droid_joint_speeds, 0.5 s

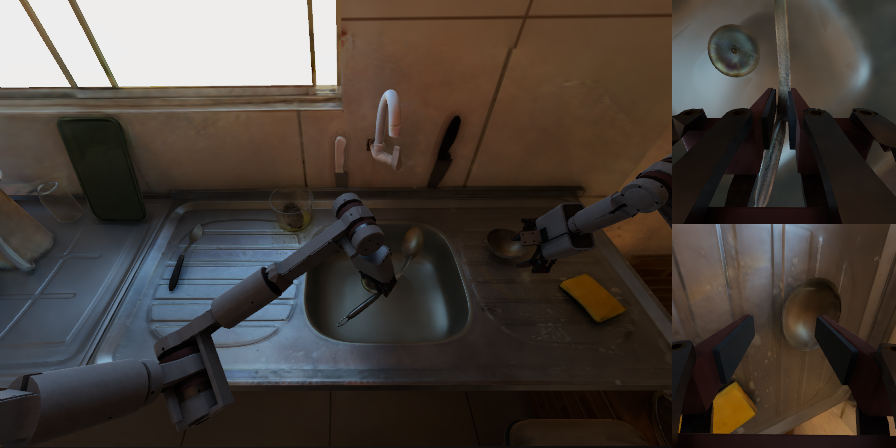R joints 144 -43 -121 -104 55 104 -57, 578 -415 72, 43 0 -90, 90 0 43, 55. L joints -120 -111 149 -85 -16 98 -29, 524 -103 5, 13 -28 -95, -64 -76 14, 10. Torso joints 626. Base. Head 0 46. Camera 113 0 648, 70 1 -72, 0 -100 -1

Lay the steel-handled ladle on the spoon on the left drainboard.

[0.00, 0.00, 0.00, 0.00, 0.00, 0.00, 0.00, 0.28, 0.00, 0.08, -0.43, -0.93, -0.05, 0.67, 0.22, 1.00, 0.000, 0.000, 0.000, 0.000, 0.00, 0.00]
